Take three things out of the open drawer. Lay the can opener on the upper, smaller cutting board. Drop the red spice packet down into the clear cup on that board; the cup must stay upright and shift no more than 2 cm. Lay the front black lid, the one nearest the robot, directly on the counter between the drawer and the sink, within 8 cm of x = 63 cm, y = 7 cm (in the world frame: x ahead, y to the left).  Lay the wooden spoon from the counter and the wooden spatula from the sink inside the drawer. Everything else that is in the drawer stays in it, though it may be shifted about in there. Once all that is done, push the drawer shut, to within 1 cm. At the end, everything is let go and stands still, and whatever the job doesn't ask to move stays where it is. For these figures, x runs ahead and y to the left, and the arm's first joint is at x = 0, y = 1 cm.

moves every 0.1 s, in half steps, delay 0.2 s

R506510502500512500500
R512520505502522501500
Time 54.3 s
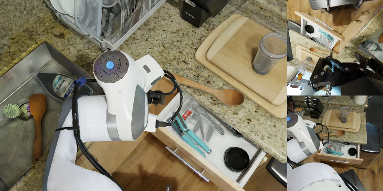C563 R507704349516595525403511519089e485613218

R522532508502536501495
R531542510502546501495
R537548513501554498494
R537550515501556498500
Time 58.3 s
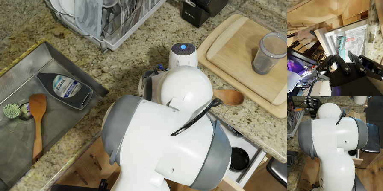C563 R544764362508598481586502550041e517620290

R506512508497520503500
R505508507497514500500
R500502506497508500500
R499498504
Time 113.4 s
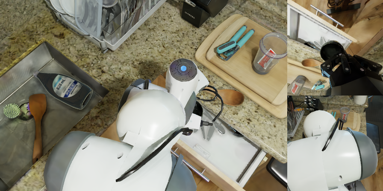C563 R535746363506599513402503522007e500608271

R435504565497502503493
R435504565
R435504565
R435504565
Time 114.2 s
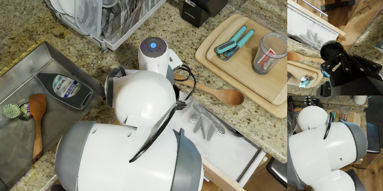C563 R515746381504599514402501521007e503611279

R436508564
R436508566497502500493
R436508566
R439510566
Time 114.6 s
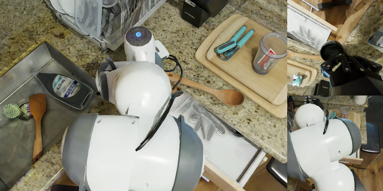C563 R505745389503599514402500521007e504614284

R439510566
R439510566
R439516566
R442524566498504499493
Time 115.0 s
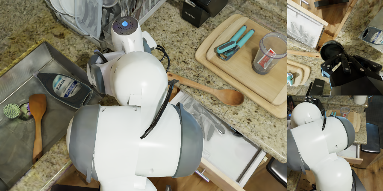C563 R495745397502599514402499521007e505617290

R449536564
R458544556
R471546546497504495493
R479546537497504495493
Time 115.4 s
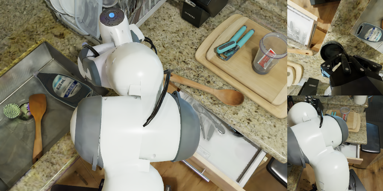C563 R485746405500599514402497521007e505621297

R486544532497504495493
R491540526498502493493
R493536523498502493493
R495532519498502493493
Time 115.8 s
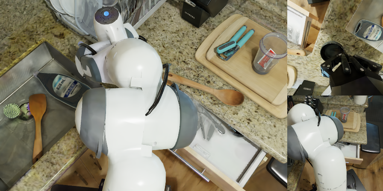C563 R481751409500599513402497521007e505625303

R497526516498504493493
R501526514498504493493
R504528511499502492493
R506532508499502492493e483516520
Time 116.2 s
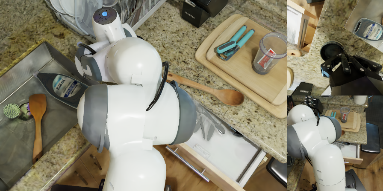C563 R479754411499599513402497522007e505627305

R505528507499502492493
R505522507500502494493
R501516508501504496525
R504512508501506496525
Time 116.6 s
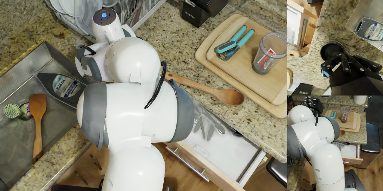C563 R480756411501599512402498521007e504628307

R504512508501506496524
R502514507501504496514
R499512504
R499510504
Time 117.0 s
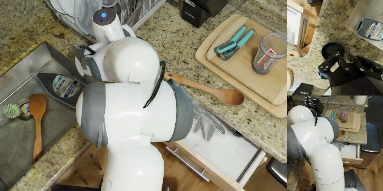C563 R480756411502599512403499523032e504629307

R500506506
R502502504
R503500503
hold
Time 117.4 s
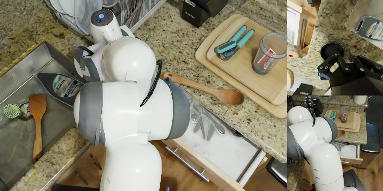C563 R480758412503599512403500524032e503629308

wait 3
R500486497
R500472497497496500500
R495438496497492500500
R492406491494488500500
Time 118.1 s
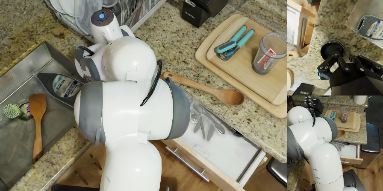C563 R480757413503599513403500524032e503629307

R469410474492486501500
R450426457492486501500
R430456443489486501500
R419482434489486501500
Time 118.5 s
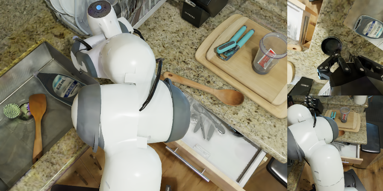C563 R477747414503599514402500519032e502627305

R417496430487486502500
R419500432489488501500
R421498433489488501500
R422494434490490499500
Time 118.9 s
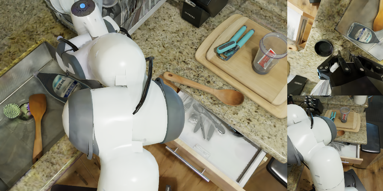C563 R463746408501599511401500511032e498624303

R422492434490490499504
R422490434490492499500
R423490433490492499505
R425490434490492499500
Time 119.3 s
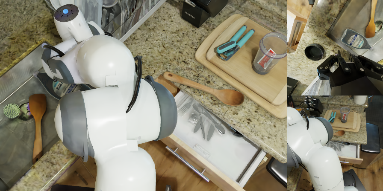C563 R452747403500600510400500506037e495624303

R425492434490492499500
R426492435490492497500
R425492437490492497500
R424494438491490498500
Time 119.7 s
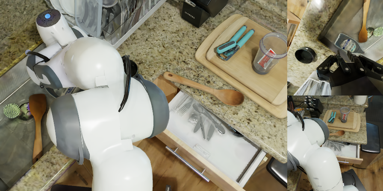C563 R439747397500600507400500500038e492624303

R425496440491490498500
R427500441491490498500
R428508442490490499500
R427516444490490499500
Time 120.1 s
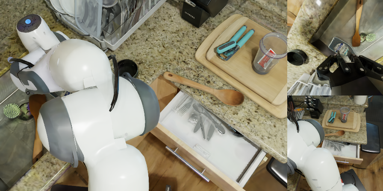C563 R427747390500600506400500495038e488624303

R429526445488490498500e468512510
R430532446490490497500e467516514
R433540452491492498505
R437544457493494496505
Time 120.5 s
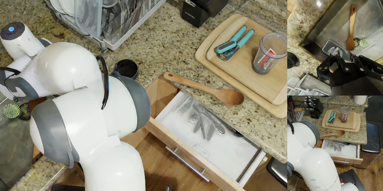C563 R415750383499600503401499489038e484625304

R444554464494496498500
R449560467
R454568471
R457574474
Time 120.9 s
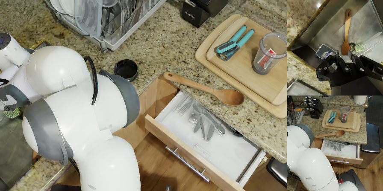C563 R406757376500600500401500486043e479629307

R461578475
R465578476
R476556485
R481550489
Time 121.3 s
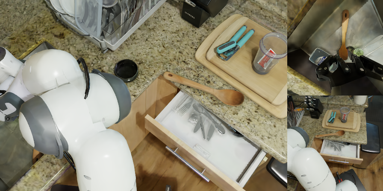C563 R400769371500600499401500486043e475634311

R484544494
R485542493
R487536494
R487530494
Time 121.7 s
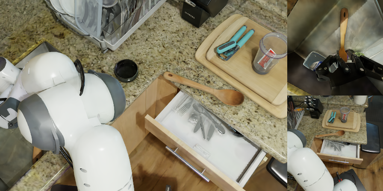C563 R398777368500600499401500486043e472639314

R488524495
R490520497
R491518498
R491518498
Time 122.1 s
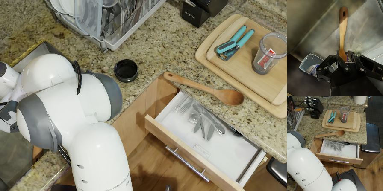C563 R397781367500600499401500486043e471641315

R493518496
R493518496
R494512498
R494506500
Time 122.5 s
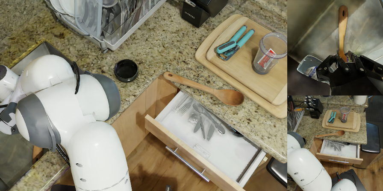C563 R396783367500600499401500486043e470642316

R496502502
R497500503
hold
hold
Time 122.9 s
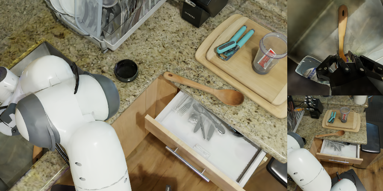C563 R396784367500600499401500486043e469643316

hold
hold
hold
hold
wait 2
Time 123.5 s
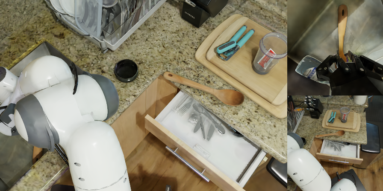C563 R395784367500600499401500486043e468644316

R502518488
R504536477
R504556477
R504568480
R503562487
R501554493
R498538499
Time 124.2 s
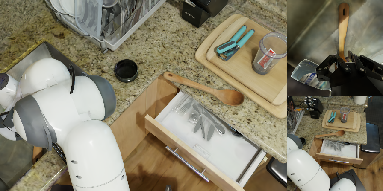C563 R396793364500600499401500486043e467647317

R497528503
R496516505
R496510505
R497506503
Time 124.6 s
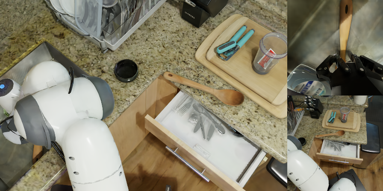C563 R396798363500600499401500486043e465651319

R499504502
R497504500
R498504499
R498504499
R498504499
R500504500500500500460
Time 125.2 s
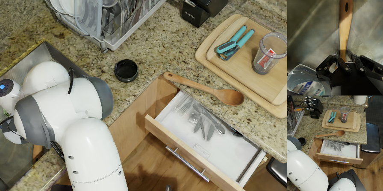C563 R396799364500600499401500486043e465651319

R500504500500500500460
R501504498500500500460
R504500495500498500471
R505498494500500500476
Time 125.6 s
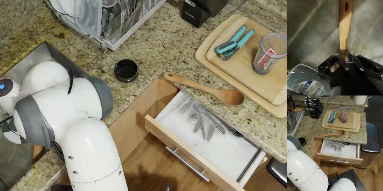C563 R396798364500600500401500486025e465651319

R505498494500500500476
R505476494500500500476
R505454494
R507416495
R510378498
R518346494
